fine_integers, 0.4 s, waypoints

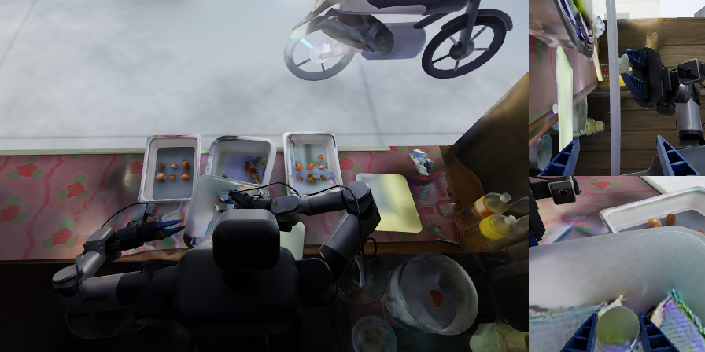R 331 74 187, 28 84 -47, 95 -32 0, 32. L 265 236 173, 28 -96 0, -1 0 100, 60. Camera -139 -49 1292, 48 -3 -88, -3 -100 2
33062,7418,18658,-18512,-13216,-11081,3200,26452,23557,17339,15557,2148,2236,5951

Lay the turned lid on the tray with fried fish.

37006,7796,18839,-19684,-12032,-11820,0,25872,25953,17301,15644,2253,2236,6020
